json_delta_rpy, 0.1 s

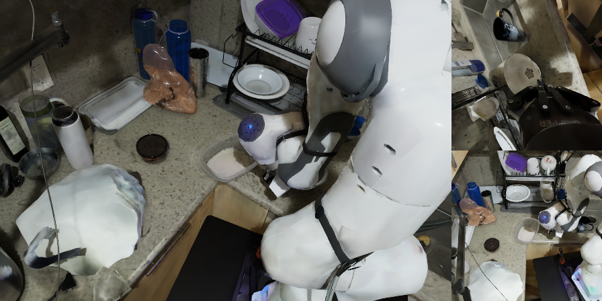R 378 87 72, 40 -37 -84, -63 56 -55, 4. Camera -264 151 855, 64 14 -76, 32 -94 9

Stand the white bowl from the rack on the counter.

{"arm": {"position": {"x": -0.5, "y": -0.4, "z": -0.1}, "rotation": {"roll": -0.1, "pitch": -0.3, "yaw": 0.0}, "grip": 0.00}}
